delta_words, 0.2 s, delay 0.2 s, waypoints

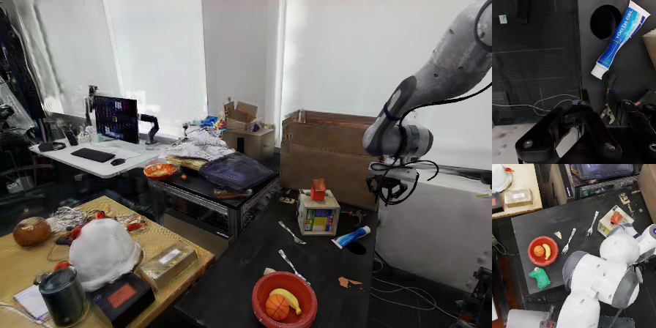R 515 480 783, 1 100 0, -83 1 56, 30. Camera 653, 0 38 92, 100 0 0

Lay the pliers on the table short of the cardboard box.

R left 1 up 2 near 1 tipaway 0 open 1
